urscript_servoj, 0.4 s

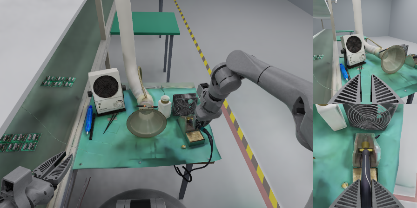R joints 14 -45 -105 -70 128 -68 -30, 619 -258 108, 22 5 -97, 22 -98 0, 21. L joints 133 -3 -31 -158 -12 34 -40, 410 244 203, 91 -32 -27, -34 -94 0, 20. Camera 14 -24 816, 73 -5 -68, -4 -100 3
servoj([0.2463, -0.7895, -1.8353, -1.2182, 2.2361, -1.1799, -0.5198]) # right
rq_move(210) # right
servoj([2.3151, -0.0529, -0.5491, -2.7661, -0.2155, 0.5976, -0.7016]) # left
rq_move(212) # left

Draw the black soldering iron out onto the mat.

servoj([0.3143, -0.7683, -1.9326, -1.2107, 2.2893, -1.1863, -0.5007]) # right
rq_move(255) # right
rq_move(209) # left
